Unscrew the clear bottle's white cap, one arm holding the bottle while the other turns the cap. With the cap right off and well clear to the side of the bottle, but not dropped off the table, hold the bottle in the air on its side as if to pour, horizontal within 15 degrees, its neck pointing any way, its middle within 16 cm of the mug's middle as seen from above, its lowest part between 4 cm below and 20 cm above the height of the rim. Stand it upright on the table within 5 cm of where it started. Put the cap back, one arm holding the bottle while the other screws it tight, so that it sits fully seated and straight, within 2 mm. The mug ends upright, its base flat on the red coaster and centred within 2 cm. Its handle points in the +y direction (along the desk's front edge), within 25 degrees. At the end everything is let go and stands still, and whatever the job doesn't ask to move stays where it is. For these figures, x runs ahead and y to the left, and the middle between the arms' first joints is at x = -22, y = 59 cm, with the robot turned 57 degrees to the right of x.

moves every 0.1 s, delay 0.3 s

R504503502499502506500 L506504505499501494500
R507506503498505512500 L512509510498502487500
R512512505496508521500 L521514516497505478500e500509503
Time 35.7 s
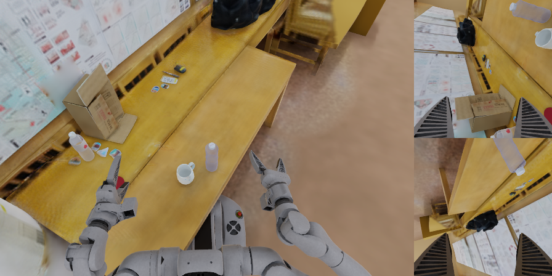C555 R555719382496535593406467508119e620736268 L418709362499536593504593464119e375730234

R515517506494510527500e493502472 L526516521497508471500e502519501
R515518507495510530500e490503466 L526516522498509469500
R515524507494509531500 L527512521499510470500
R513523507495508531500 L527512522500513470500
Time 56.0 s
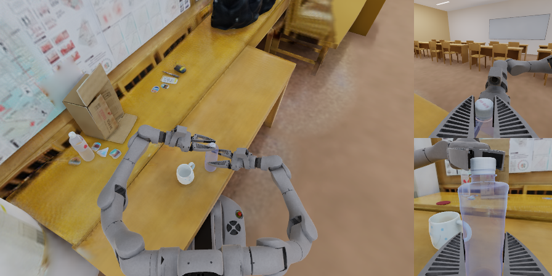C555 R500796425406522526527502596071e589782318 L506765424597526498498500400033e392741346

R500500500500500500508 L498495504
L500497502
hold
hold
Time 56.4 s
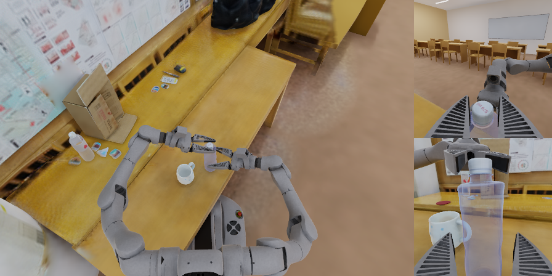C555 R500796425406522526527502596108e589782318 L506766424597526497497499400052e393741347

hold
R508498497 L491493500
R517495495500502500500 L481485500
R530492489500503500500 L476485500500489505500
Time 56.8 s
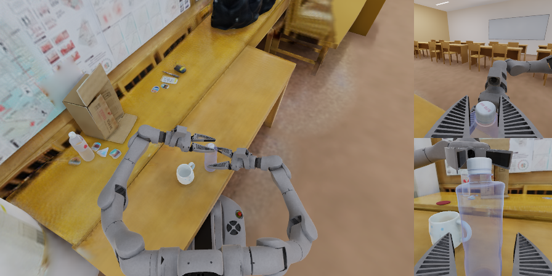C555 R500796425406522526527502596109e589782318 L506766424597525498498500400052e392741346

R537493483500504500500 L477489499500478510500
R540493480499504499500 L476503493498474515500e453485452
R539494478498503499500 L476513491495474517500
R533496479498503499500 L475515491494476518500
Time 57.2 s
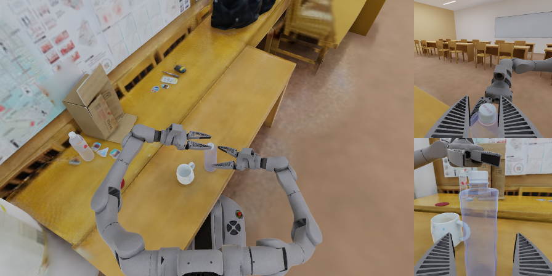C555 R506793424407522528529501596109e592780315 L501761426596527504504501400052e387739343

R527498480499503499500 L475518489493477518500
R518499484 L476519489491479519500
R513501487 L477520488490481520500
R506500492e509491492 L478520488488484520500
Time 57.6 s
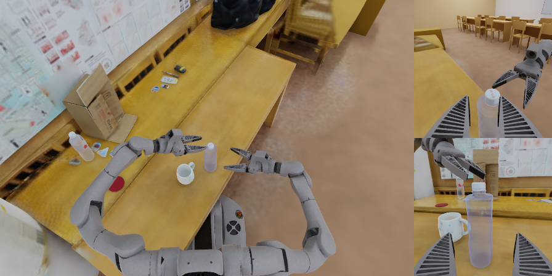C555 R522787419408522534535501594109e602776305 L492761425581546536540501408052e374734328

R502501496e507492495 L473522491486483522500e519434529
R501502499 L464521493483483526500e527416531
L457518496481483528500e539407531
L456512500480486529500e555407532
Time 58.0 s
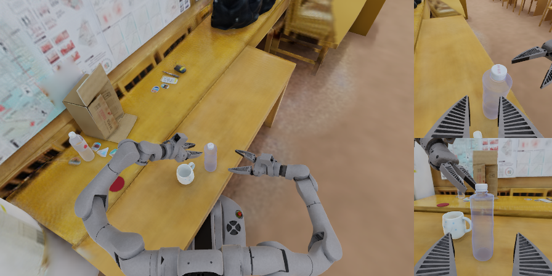C555 R528786414409522535536501593109e605773300 L484772420555570545563500423052e379727335

L458507503481490529500e574399525
L466501505482497527496e604387510
Re504495497 L472499503481501526500e639397497
Re505494497 L471496507484503525500e651427490
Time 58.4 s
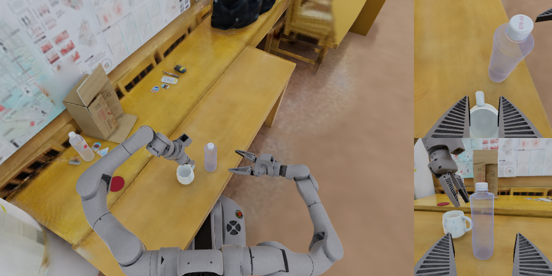C555 R528786414409522535536501593109e606771300 L473786414525593527574500433052e392703346

L465495507483503527500e657461487
L462490510486503526500e646484485
L463484511488503525500e633502484
L469478512492502520500e605507484
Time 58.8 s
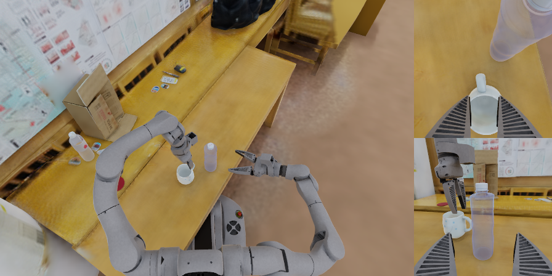C555 R528786414409522535536501593109e607770299 L470793411507600507572499430048e420681351

L478475510495502516500e579508486
L488475510498502511500e553507488
L499482507500501505500e529503492
L504493503
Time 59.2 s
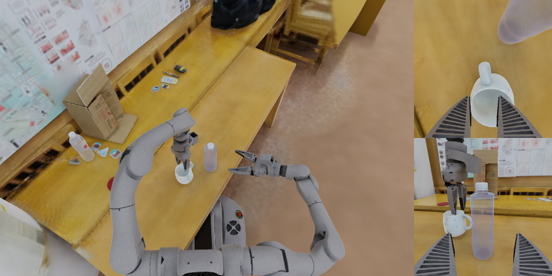C555 R528786414409523535536501593109e607770299 L463796411494600495570501429048e443678351

L502498500
L502499499
hold
hold
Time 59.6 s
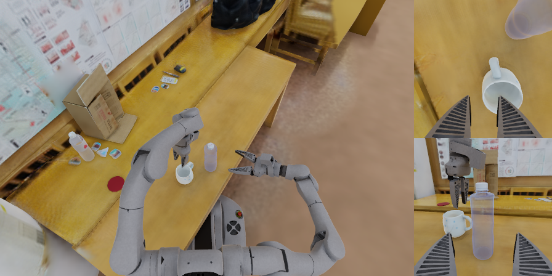C555 R528786414409522535536501593109e607770299 L460790413484598493569506428048e457680349

hold
hold
hold
hold
L497505500
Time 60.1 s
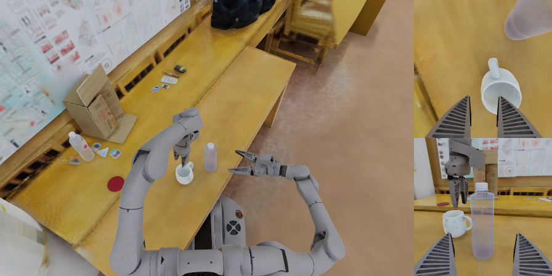C555 R528786414409522535536501593109e607770299 L460790413485599493569506428048e457680349

L494510500
L493521498
L495529496e499506504
L496529496e503507503
L498523499
L498518498
